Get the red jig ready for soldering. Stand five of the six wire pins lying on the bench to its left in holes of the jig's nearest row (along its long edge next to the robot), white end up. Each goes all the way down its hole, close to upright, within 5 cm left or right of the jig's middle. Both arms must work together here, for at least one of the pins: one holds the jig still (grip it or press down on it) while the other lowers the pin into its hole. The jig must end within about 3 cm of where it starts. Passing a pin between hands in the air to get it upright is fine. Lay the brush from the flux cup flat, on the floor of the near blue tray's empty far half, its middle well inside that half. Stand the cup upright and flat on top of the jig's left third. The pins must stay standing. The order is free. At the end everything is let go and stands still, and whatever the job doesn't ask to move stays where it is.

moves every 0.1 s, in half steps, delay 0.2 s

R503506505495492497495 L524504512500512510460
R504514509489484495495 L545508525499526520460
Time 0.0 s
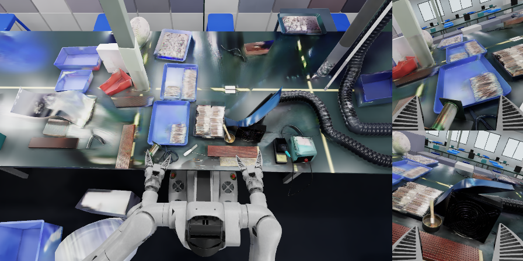C563 R570802369501535594595471510118e546769208 L441805371502536593595529487119e386743235

R505510515489480495500 L556508532500532525460
R504508517491480494500 L556510532498532524473e479514555
R504508517491480494500 L556508532498532524482e480514559
R505512515489480495500 L551502535500532525500
R506512518489480495500 L554504533502532525500
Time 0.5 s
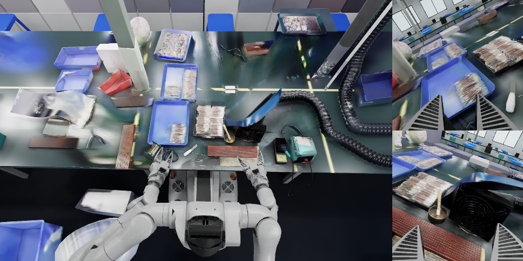C563 R571807371488545588590468529114e556781216 L455808378518540590582544464047e381744248

R506510518489480493500 L556510532500532525500
R506510518489480493500 L556508534500532525500
R507510516489480493500 L556506534500532525500
R507512516489480493500 L556508534500532525500
R507512516489480493500 L554506533500532525500
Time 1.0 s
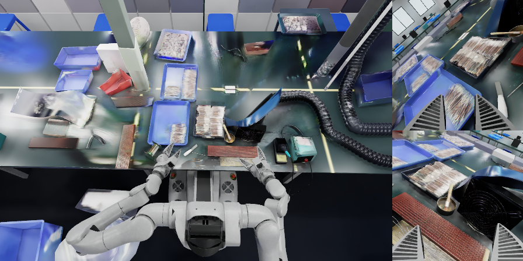C563 R573811374475555580582468548114e575792231 L468810385534545582558559444047e377741269

R508512516487480493500 L554506533500532525500
R510512517487480493500 L554508533500532525500e514462598
R510510517489480493500 L556508534500532525500e512492591
R511510515489480493500e584470546 L553482554506534526500
R511510515490478491500e586460545 L562470568509540531500e512584581
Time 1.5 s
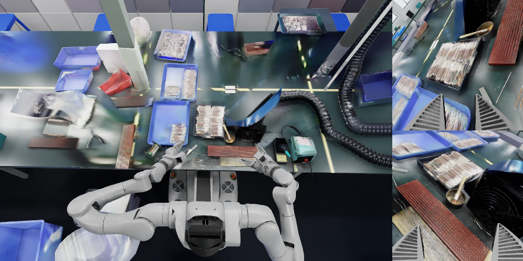C563 R574815376465565567570471565114e595793245 L481817389545556570530564429047e378736290

R515514516490478489500 L575466573509544533500e521602595
R511512515490478491500 L591464577509548533500e534600617
R507510514487480493500e568452551 L597464578508548535500e547582632
R505512514487480493500e569440549 L595464576508548535500e558558639
R509514514490478491500 L588464572509546533500e563532634
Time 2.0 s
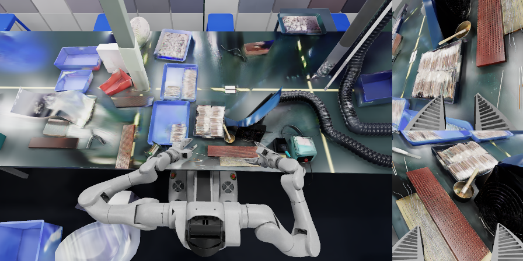C563 R576819379458574552556476579114e611784257 L492820395550566556498566425047e382747305

R507514514489478493500 L581464568509540525500e561510615
R507512514487478493500e549438555 L571476556508534520500
R508510516489480493500e548426557 L567490547505532522483
R513514515490480491500 L568494545503532521483
R511514515488480491500 L570496545501530521492
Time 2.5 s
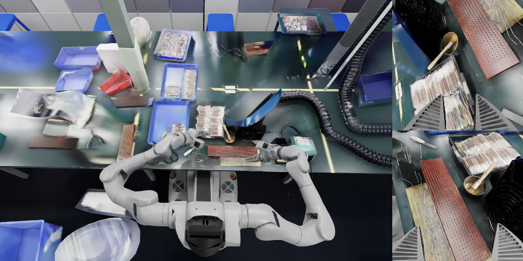C563 R578823381454581536539483590114e624771270 L510820407549577540457562434038e397753331

R512506517490480491500 L570500543501530521500
R512494519497488495500 L547494529503520513500e551458553
R510492519497488495500 L545496529504520511500e554450550
R506506510491484496500 L553502537502524517500
R511490521497488495500 L548498530501520513500
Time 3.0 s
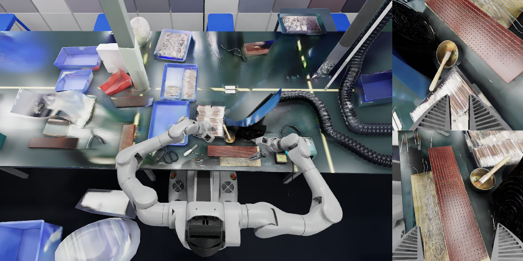C563 R579829382453586520525491597114e629761282 L523823415543585530434553446028e414747348

R515476534501488494500e493510546 L550500524501520513500
R508494520495486495500e484532550 L548512524499520514500e584448538
R499486531499488498500 L548506524499520514500e587442533
R499480529504494501500 L529488523503512507500
R500490518502494500500 L528494513503510505500
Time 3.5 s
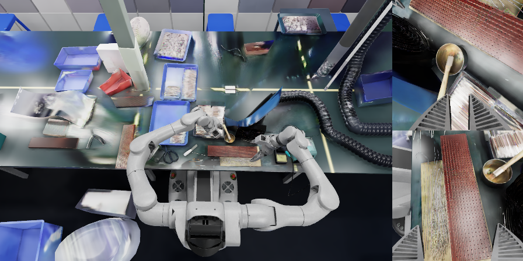C563 R581830384456589508513497599114e629759292 L534826422536591522419542459028e431738357

R503502507497494497500 L525506508501510506500
R503492513499494498500 L526504510500510508500e557464509
R504486517500494498500 L521502509501508506500e552462506
R503488513 L519490515501506502500
R503486513 L514496509500506502500
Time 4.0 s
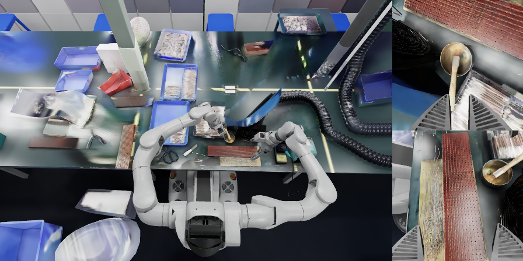C563 R581832385457590503508500600114e628758298 L540827425533592520414538466028e444732360

R501496504500496500500 L514502503499506504500
L514502503
R500490510500498500500 L512502503500504502500e531478499
L510502502499504504500e533476498
R500492508500498500500 L508490508
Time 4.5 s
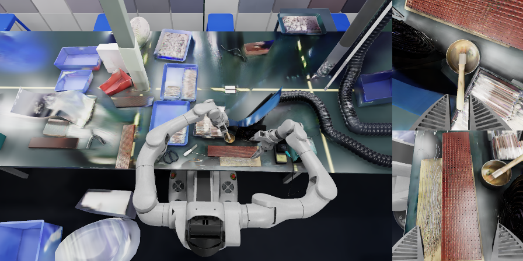C563 R582832386457590502505500600114e628756300 L542828426531593518412535469028e451728360

R500496502 L506496499
R501492506
R500496502
hold
hold
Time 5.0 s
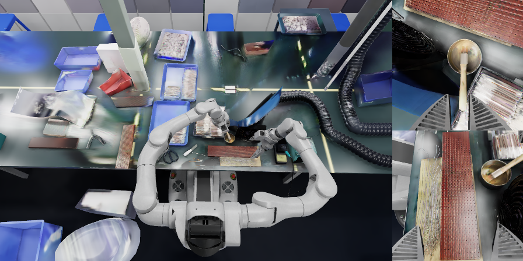C563 R582831387457590502505500600114e628755302 L544827427531593518411535470028e455726360

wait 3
R498520501500500500495 L501516504
R498536501500500500495 L501528506500496500500
R498536501500500500494 L501526506
R500532500500500500494 L500522508
R501530502500500498494 L500520508502496500500
R502530500500500498494 L501520506
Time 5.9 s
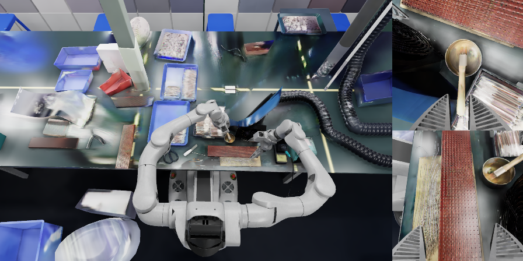C563 R581836387456590502505500600104e628757302 L544831428530594518412535468028e457728360

R500522500500500498494 L501514506
R502518499 L501512506
R504516501 L503510505e513494499
R504518501e502494500 L501510504e515494497
R502518500e502492500 L504502507
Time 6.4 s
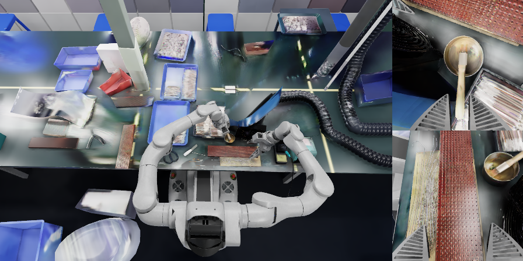C563 R581840387457590502505500600097e627758302 L544836428530594519412534467028e459729360

R504502511 L505504505
R502504509 L503508503
R500504502502500500495 L502506500500500500495
R500502502502500500495 L502504500500500500495
R500504500500500500494 L502504500500500500494
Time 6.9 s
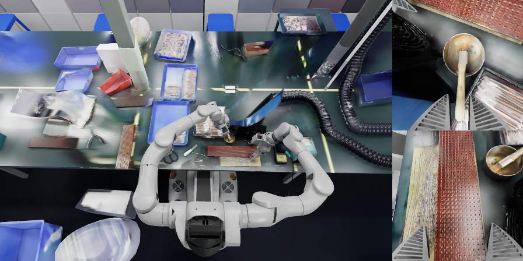C563 R581843387457590502505500600094e627758302 L545836429530594519412535467027e461728359

R498504500500500500494 L500504500500500500494
R498504500500500500494 L500502500500500500494
R500502500500500500494 L500500502500500500494
R500502500500500500494 L500500502500500500494
R500502500500500500494 L500500500500500500495
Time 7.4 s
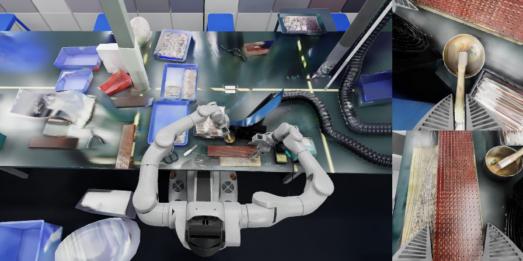C563 R581843387457590502504500600083e627758302 L545836429530594519412535467015e461729359

R500500500500500500494 L500500500500500500495
R500500500500500500494 L500500500500500500495
R500500500500500500494 L500500500500500500495
R502500500500500500495 L500500500500500500507
R500500500500500500495
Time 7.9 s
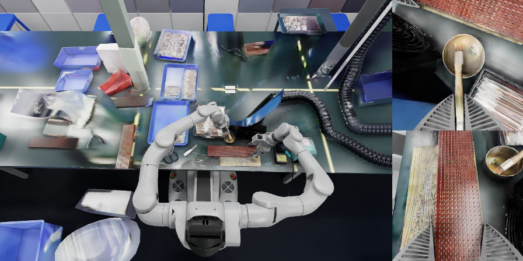C563 R581843387457590502504500600076e627758302 L545837429530594519412534467012e461729359

R500500500500500500507
hold
hold
hold
L496482501
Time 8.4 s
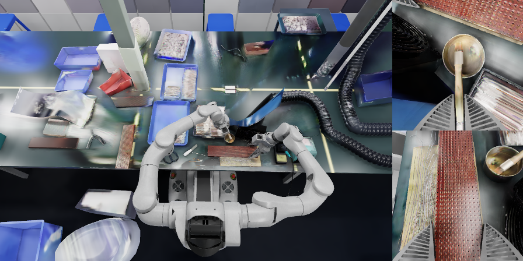C563 R581843387457590502504500600076e627758302 L545837429530594519412534467012e460728359

L493464503
L477448509
L462442514
L444456522497482495500
L435470524496470493500
L446486520497474495500
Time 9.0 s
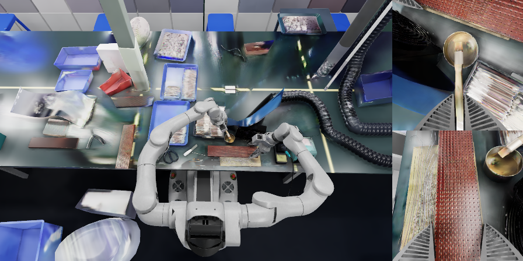C563 R581843387457590502504500600076e627758302 L538826430530593519414535464012e453724360

L446488520497476495500
L440488521494470492500
L444492518495474495500
L443492517495474495500e460486495
L438490518494470492500e457484492
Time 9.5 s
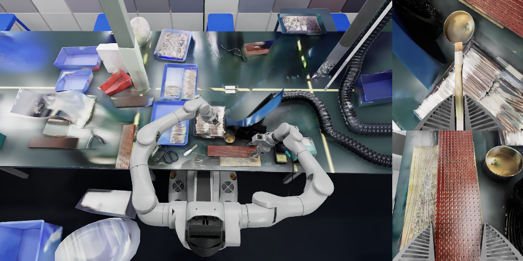C563 R581843387457590502504500600076e627758302 L524824436529593523426538444012e439723360

L445486524497474495500
L444490520497474495500
L438490520496470493500
L444490520496476493500
L444496518495476495500
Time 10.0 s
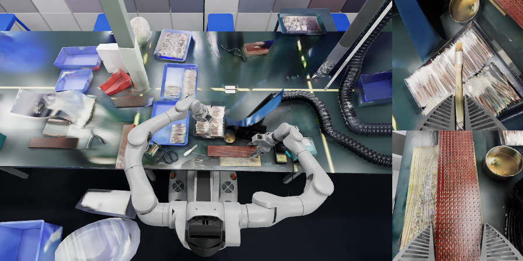C563 R581843387457590502504500600076e627758302 L510821440529592527444539427012e430722358

L438498520496472493500
L442500519496474493500
L440504519495474495500
L436506520495472495500
L436506520495474495500
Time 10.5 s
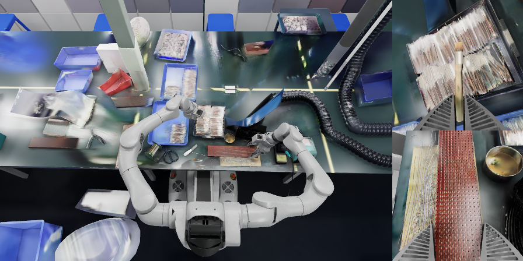C563 R581843387457590502504500600076e627758302 L495821445527592529462538416012e422722356

L436510520496474493500
L431512523496472493500
L425516523493472494500
L427516524495474495500
L429516522495474495500
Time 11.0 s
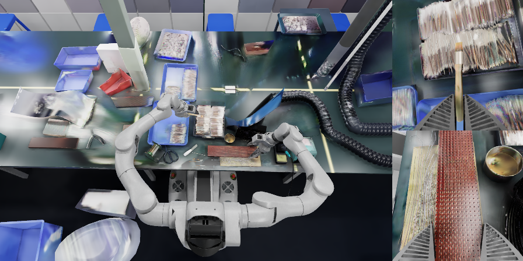C563 R581843387457590502504500600076e627758302 L479824451525592532484536408012e417724353

L429518520496472493500
L456510514497482495500
L452512511497482497500
L443514517495478495500
L429518522496472493500
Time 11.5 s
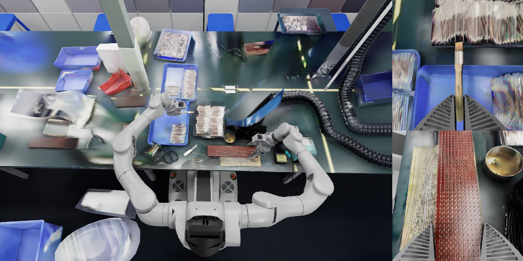C563 R581843387457590502504500600076e627758302 L465827455522591534503534406012e415726352

L436528520495480495500
L447536516497488497500
L469530509499494498500
L480528506
L484526507
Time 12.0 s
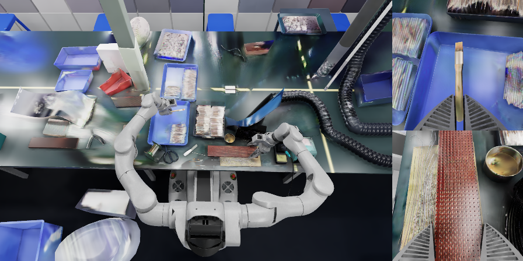C563 R581843387457590502504500600076e627758302 L450833460520592534518531407012e416729353

L488524506
L491520504
L493516504
L495510503
L500510502
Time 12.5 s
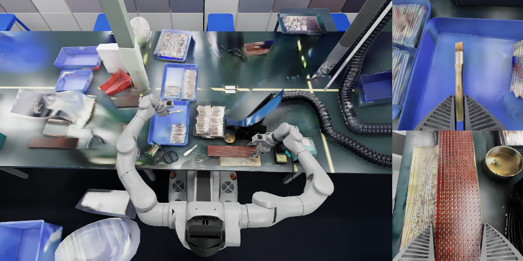C563 R581843387457590502504500600076e627758302 L446839461520592534519531407012e418732353

L500510500
L500512500
L500512500
L500512500
L500510500
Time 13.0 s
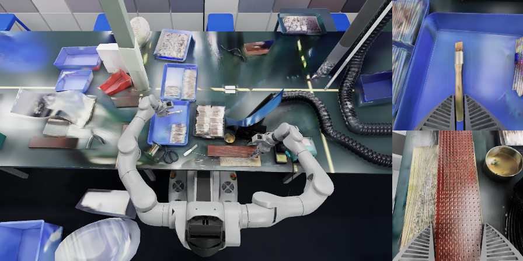C563 R581843387457590502504500600076e627758302 L446841462520592534519531407012e419733354

L500504500
hold
hold
hold
L502500500500500500514
L502500500500500500511
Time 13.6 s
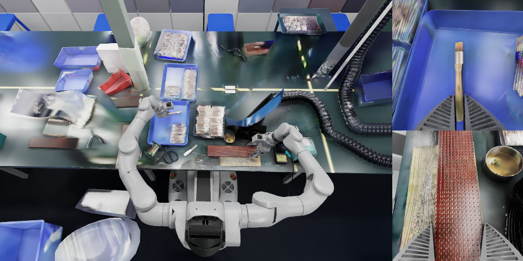C563 R581843387457590502504500600076e627758302 L446842461520592534519531407012e419733354

L500500500500500500506
hold
hold
hold
L503470497
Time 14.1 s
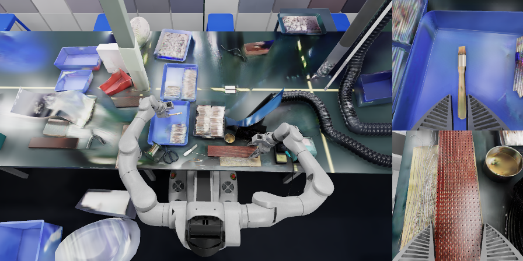C563 R581843387457590502504500600076e627758302 L446842461520592534519531407022e418732354

L506442493
L509440488501510504495
L512454484504520507495
L517470481506530512494
L520480476505536514500
L522484474506538512500
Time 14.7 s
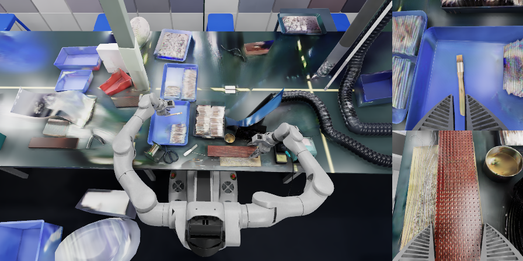C563 R581843387457590502504500600076e627758302 L449832458520592534505533406016e413728351

L522484474507536512500
L520484474507536514500
L522484474505538514500
L522484476505538514500
L522484474507536514500
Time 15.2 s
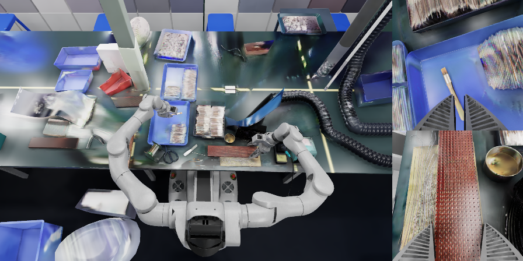C563 R581843387457590502504500600076e627758302 L454829452520593532470537412014e409725349

L522484474507536514500
L520484474505536514500
L520484474506538512500
L522484474506538512500
L522486474507536514500
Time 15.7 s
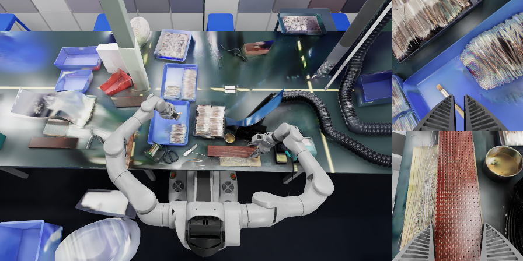C563 R581843387457590502504500600076e627758302 L459826446519593531439536429014e407721348

L522486474507536514500
L523484472505538514500
L522484474505538514500
L522484474507538514500
L524486475507538514500
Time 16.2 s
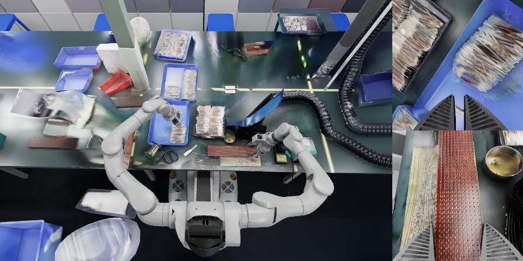C563 R581843387457590502504500600076e627758302 L464822440517594530416530455014e407718347

L524486475507536514500
L524484475505536514500
L527484473506538512500
L524484475507538512500
L525488473507538514500
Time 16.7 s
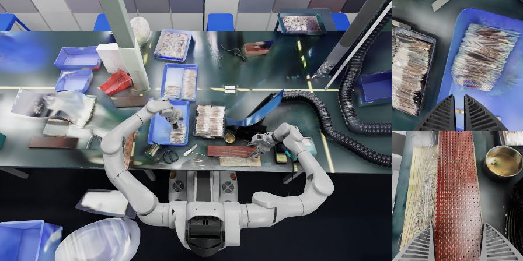C563 R581843387457590502504500600076e627758302 L470819434516594530403520487014e407714347

L525488473505538514500
L528490469505538514500
L528490468507538514500
L531494464507538514500
L531496464505536514500
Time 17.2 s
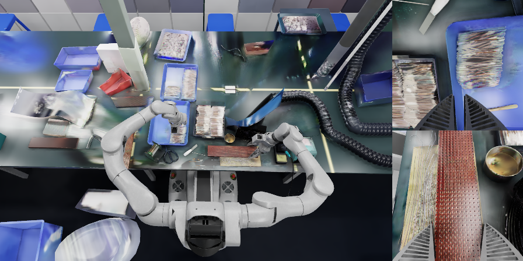C563 R581843387457590502504500600076e627758302 L476817427514594531402508520014e409711348

L532500460501538513500
L534502459497538512500
L535504457495538511500
L534506459496538509500e527500515
L539508458494538509500
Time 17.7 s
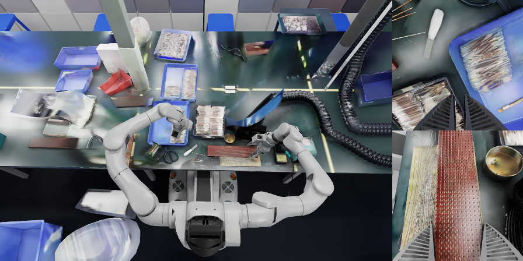C563 R581843387457590502504500600076e627758302 L484817417514596526414498551014e413709350

L538514451491538510500
L540514450493540511500
L543516448494540509500
L543518446494538509500e546486515
L542518444493538511500e552478514
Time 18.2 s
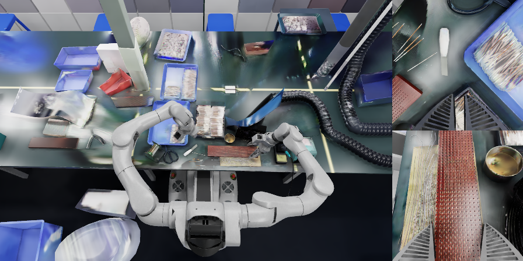C563 R581843387457590502504500600076e627758302 L494820406513598517437495577014e422709354

L544506453496540509500
L543512448493540511500
L544518443491538510500e559490512
L544518443493538511500e562480506
L546510451496538509500
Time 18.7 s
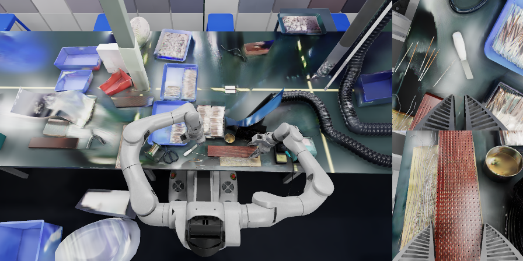C563 R581843387457590502504500600076e627758302 L503825392507600506466497594014e434707357

L544512451494538507500
L527508465497524505500e546468494
L525506473497520503500e550460489
L532500479499522504500
L530502478499522504500
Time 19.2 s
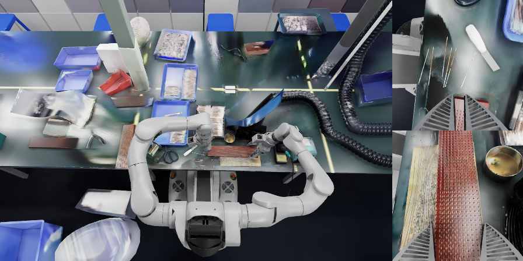C563 R581843387457590502504500600076e627758302 L511829382502600500492500600014e447703357

L523504481497516503500
L517508490500508500500e538472486
L515512495e534470485
L520502503
L515504497
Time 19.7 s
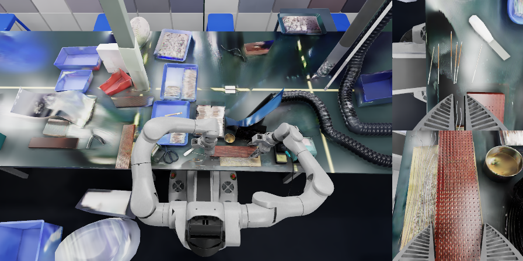C563 R581843387457590502504500600076e627758302 L515831378499600499503501600014e456698355

L510508494
L508510492e525486491
L510508492e527484488
L516500504
L508500500
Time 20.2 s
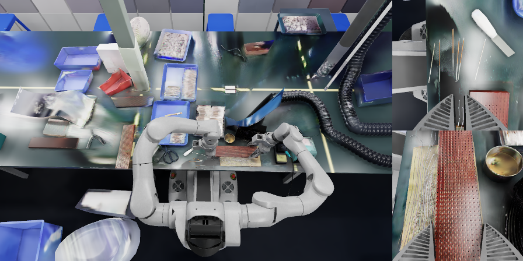C563 R581843387457590502504500600076e627758302 L516833376499600499503501600014e460696354

L504500499
L505500497
L505500497
L504500499
hold
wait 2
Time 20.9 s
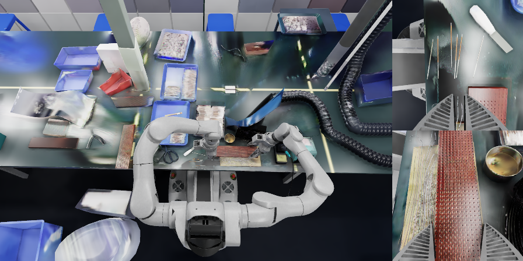C563 R581843387457590502504500600076e627758302 L517833377500600500503500600014e461695353

hold
L480512516500514502500
L465520529500526502500
L470516524500522500500
L477512517500516498500
L479514518500514498500
L482514516500514500500
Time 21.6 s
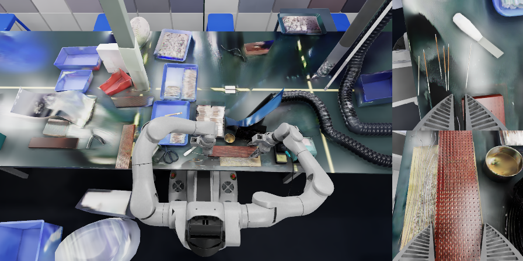C563 R581843387457590502504500600076e627758302 L511837381499600499518501598014e459695353

L484510515500512500500
L489506512500508500500
L492508506
L496510507
L496512507
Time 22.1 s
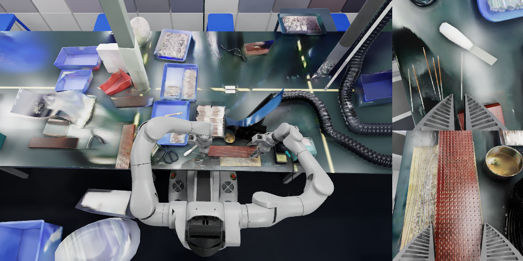C563 R581843387457590502504500600076e627758302 L508840384499600499526501597014e458696354

L497512505
L497512505
L496510507
L497508505
L499504504
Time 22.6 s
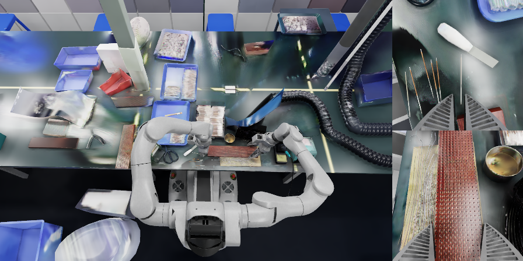C563 R581843387457590502504500600076e627758302 L507842384499600499526502597014e458697354

L499502504
L499502504
L499502504
L499502504
hold
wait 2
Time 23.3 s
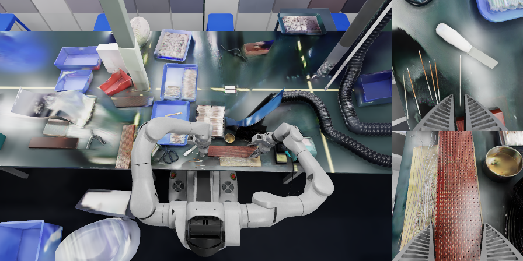C563 R581843387457590502504500600076e627758302 L507843385499600499526501597014e458698355

L500504502
L499508504
L500508502
L500508500
L500508500
L500506500
L500504500
